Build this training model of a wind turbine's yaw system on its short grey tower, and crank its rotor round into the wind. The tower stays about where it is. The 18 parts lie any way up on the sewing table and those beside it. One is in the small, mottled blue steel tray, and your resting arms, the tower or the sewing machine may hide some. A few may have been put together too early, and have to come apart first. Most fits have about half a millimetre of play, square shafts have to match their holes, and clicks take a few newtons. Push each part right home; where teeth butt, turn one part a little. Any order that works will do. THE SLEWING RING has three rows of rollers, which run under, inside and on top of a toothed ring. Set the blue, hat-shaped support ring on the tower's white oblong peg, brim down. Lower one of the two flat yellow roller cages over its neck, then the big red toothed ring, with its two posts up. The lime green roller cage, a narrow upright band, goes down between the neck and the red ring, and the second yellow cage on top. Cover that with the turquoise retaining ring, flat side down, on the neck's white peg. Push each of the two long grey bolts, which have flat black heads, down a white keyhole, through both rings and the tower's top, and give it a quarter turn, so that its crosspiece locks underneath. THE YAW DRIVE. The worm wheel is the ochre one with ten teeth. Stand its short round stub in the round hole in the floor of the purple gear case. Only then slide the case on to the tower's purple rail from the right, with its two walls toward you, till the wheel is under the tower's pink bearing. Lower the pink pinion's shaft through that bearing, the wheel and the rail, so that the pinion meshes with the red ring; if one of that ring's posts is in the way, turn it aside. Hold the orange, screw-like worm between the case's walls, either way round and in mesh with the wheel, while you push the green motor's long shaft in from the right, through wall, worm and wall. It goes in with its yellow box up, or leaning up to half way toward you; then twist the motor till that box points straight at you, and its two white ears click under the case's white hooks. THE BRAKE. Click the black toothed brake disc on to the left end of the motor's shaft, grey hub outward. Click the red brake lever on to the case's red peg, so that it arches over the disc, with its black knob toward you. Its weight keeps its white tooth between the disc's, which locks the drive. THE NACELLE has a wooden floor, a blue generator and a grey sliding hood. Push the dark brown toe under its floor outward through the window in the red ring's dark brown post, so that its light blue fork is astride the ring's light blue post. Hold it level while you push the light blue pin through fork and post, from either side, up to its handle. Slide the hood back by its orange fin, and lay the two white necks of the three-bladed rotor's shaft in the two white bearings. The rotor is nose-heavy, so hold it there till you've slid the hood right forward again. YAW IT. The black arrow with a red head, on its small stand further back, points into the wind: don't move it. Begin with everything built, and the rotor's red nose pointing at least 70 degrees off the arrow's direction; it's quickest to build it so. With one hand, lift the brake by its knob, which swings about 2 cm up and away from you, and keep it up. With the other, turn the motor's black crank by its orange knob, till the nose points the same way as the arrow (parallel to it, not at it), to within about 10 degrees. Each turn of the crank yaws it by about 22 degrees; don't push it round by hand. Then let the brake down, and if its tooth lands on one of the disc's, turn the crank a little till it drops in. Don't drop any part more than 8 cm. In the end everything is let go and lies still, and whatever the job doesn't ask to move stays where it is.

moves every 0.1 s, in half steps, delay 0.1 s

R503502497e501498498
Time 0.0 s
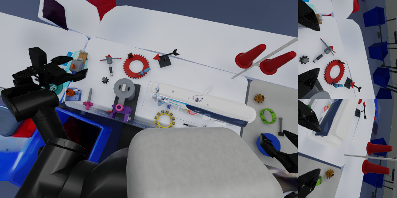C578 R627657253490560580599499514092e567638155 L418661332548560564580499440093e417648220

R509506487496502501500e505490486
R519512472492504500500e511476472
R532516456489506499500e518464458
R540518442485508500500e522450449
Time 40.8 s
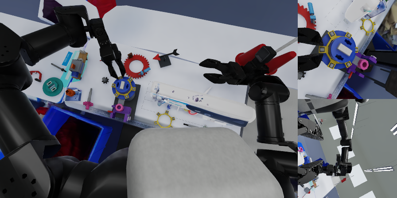C578 R547627309403475501491538592053e604631225 L461676317517586452406500467019e406588290

hold
L500500500500502500514
L500500500500502500509
L500500500500500500507
hold
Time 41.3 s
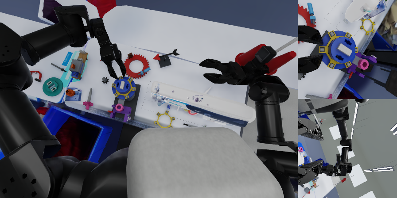C578 R547627309403475501491538592053e604631225 L461676317517586452405500467026e406587290

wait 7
L493468529502488501500e491486496
L476398587504460501500e474460486
L458332623505438495500e461442477
L461344601504448491500e465450476
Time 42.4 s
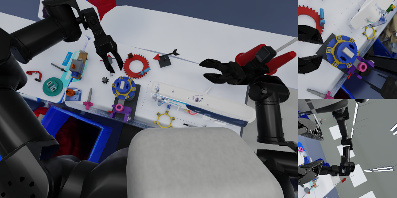C578 R547627309403475501491538592053e604631225 L457664326524586455413499451027e403584289

L479422547503476495500e484476488
L497482511
hold
hold
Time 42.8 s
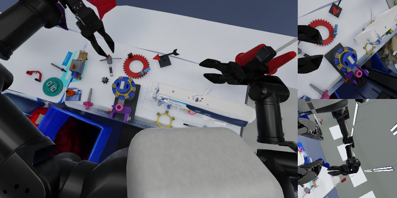C578 R547627309403475501491538592053e604631225 L454650335534586461422502437027e399578286

hold
L505498503e502500501
L515500510499494496500e505502503
L534502518498486494500e507504504
L546504527498478492500e508506506
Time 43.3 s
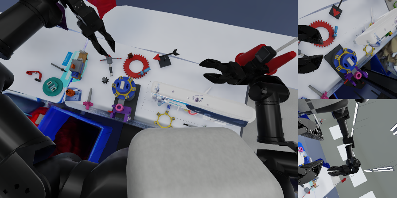C578 R547627309403475501491538592053e604631225 L456650337536585462425503434027e400579286

L559504534497472488500e510508508
L565508543497466488500e513510509
L569514550497462490500e515512510
L570516554497460490500e518512512
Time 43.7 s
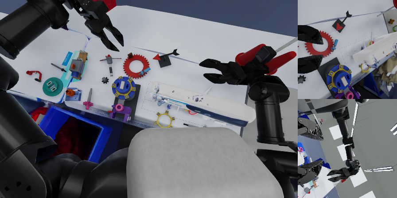C578 R547627309403475501491538592053e604631225 L467651345550582471442507419027e402580288

L565522559495456491500e518514512
L556530562494452493500e520518511
L547538562493450498500e520520511
L538546556492450500500e522520511
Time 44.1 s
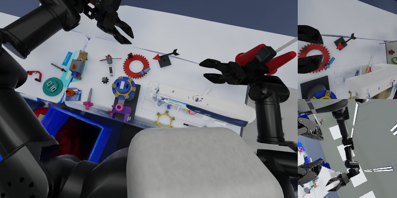C578 R547627309403475501491538592053e604631225 L479657359561579489474506404027e405583290

L528552551493452504500e522520511
L511562541492452508500e521522509
L501566529491454513500e519522509
L490570515490458515500e520522507
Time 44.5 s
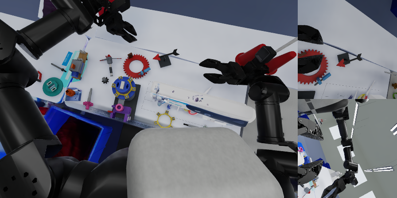C578 R547627309403475501491538592053e604631225 L482668370557582507510501401027e409587292

L484568502490464517500e519522507
L475566490491468519500e518520506
L472562481489470522500e516520506
L471556475489474522500e518520504
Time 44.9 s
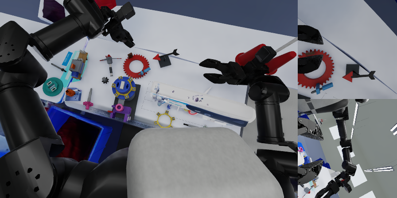C578 R547627309403475501491538592053e604631225 L476683370542589515537499407027e412591293

L474546472491480519500e516518504
L475538469492486517500e511514501
L480530472493490514500e509512502
L486520479494492510500e509508502
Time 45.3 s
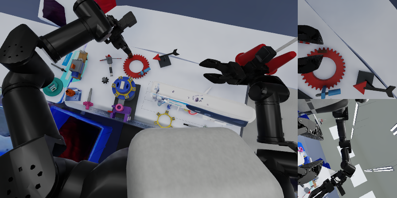C578 R547627309403475501491538592053e604631225 L469692365526595515550499413027e415594294

L494510487497496505500e504506501
L501504496e502502499
L503502497
hold
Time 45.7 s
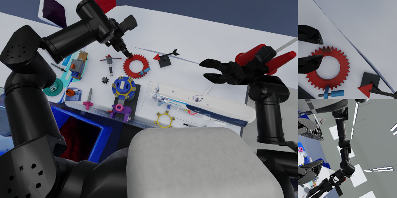C578 R547627309403475501491538592053e604631225 L467694363522596514552500415027e416595294

hold
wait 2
L505520503
L507534504
L506542500
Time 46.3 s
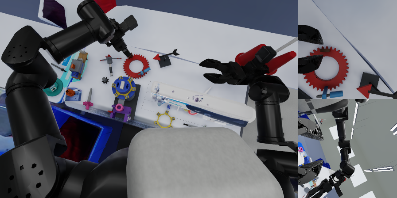C578 R547627309403475501491538592053e604631225 L468696364523596514552500415027e417596294

L504530501
L504524501
L504520501
L504520499
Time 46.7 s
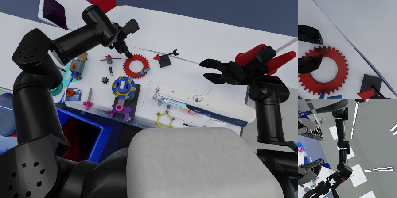C578 R547627309403475501491538592053e604631225 L469701364523596514552500415027e419599295

L502516499
L502512501
L502512501
L502512499
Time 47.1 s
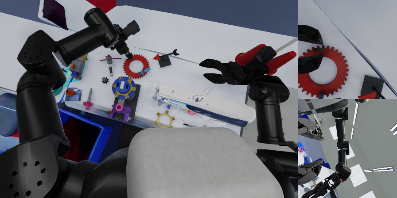C578 R547627309403475501491538592053e604631225 L470704364523596514552500415027e421600295

L501512498
L502510499
L502506499498500501473
L500504500498500501473
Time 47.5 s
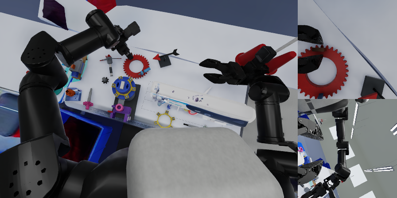C578 R547627309403475501491538592053e604631225 L470706364523596513552500415023e422601295

L500502500501500502481
L500500500501500502491
L500500500500500500491
L500500500500500500491
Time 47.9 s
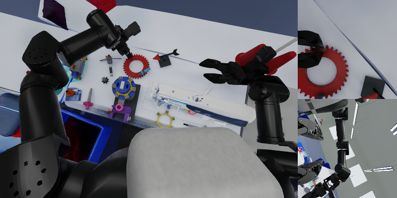C578 R547627309403475501491538592053e604631225 L470706364522597513552500415010e423601295

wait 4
L499488502e496492501
L494452510502498499491e484472502
L490404517506496498491e466444503
L485360521510496499491e450420497
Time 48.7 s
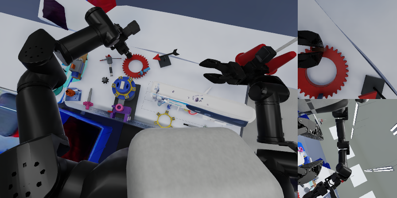C578 R547627309403475501491538592053e604631225 L469701364522597513553500415010e420597295

L478336502510498499491e437406488
L471330477508500500491e429400475
L462338452507502502491e426406462
L459356432505504505491e429418453
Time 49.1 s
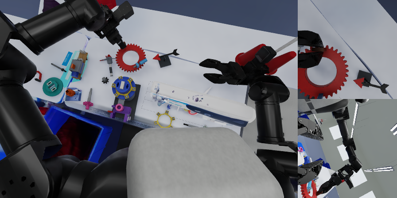C578 R547627309403475501491538592053e604631225 L464671361521596518555504416010e408581292

L462378419503504503491e434434447
L466404420501506504491e445452448
L474432434503506503491e458468457
L487460458e474482472
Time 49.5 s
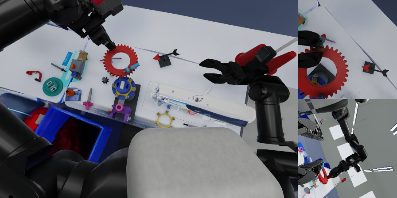C578 R547627309403475501491538592053e604631225 L456649345518597518552507415010e397569283

L495482483e489494489
L499494498
L502498501
L504496501
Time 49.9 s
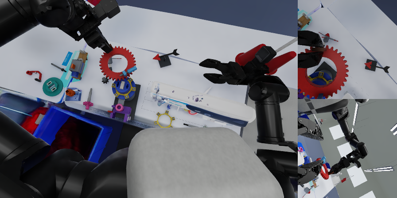C578 R547627309403475501491538592053e604631225 L454646341517597519551508414010e393567280

L504496501
L504496501
L502496501
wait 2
L504504491498502501491e498496499
L507514465498508499491e488490487
L512532429495514497491e478488473
L513542401491516496491e472490464
L515542399488514495491e475492467
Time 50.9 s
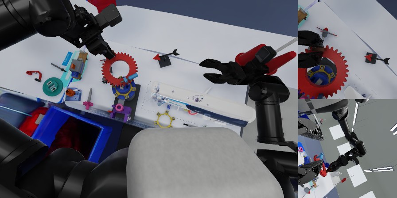C578 R547627309403475501491538592053e604631225 L458649332521596516545505411010e391565277

L512530427493508496491e482496478
L501516467e491500490
L498504492
hold
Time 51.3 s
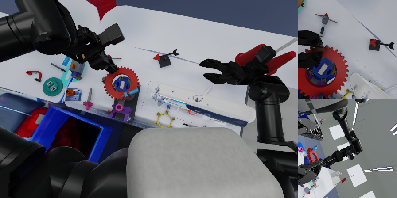C578 R547627309403475501491538592053e604631225 L460654321524596511541500409010e388565272

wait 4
L498514499
L498524499
L497528497
L499518496
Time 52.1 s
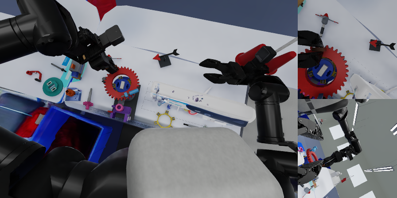C578 R547627309403475501491538592053e604631225 L459656321524596511541500409010e387565273

L499514498
L499514498
L499514496
L499510498
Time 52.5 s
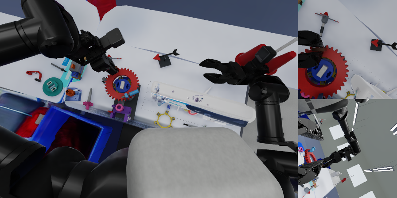C578 R547627309403475501491538592053e604631225 L459659321524596511541500409010e387566273

L499506498
L499506498
L501508498
L501510498
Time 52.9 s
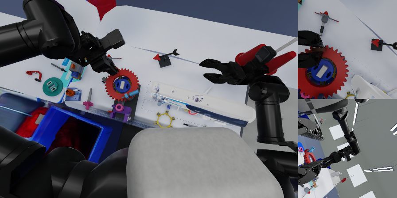C578 R547627309403475501491538592053e604631225 L459660321524596511541500409010e387566273

L499508498
L499508498
L500506500
hold
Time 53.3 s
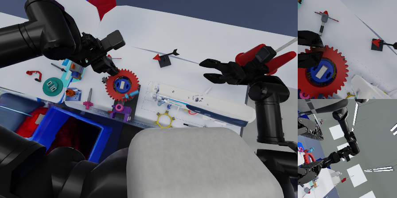C578 R547627309403475501491538592053e604631225 L459661321524596511541500409010e387567273

hold
hold
L501510498
L499518498
L498520499
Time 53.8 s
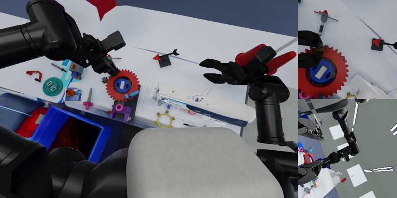C578 R547627309403475501491538592053e604631225 L459662321524596511541500409010e388567273

L499514498
L500512500
L500512500
L498512501
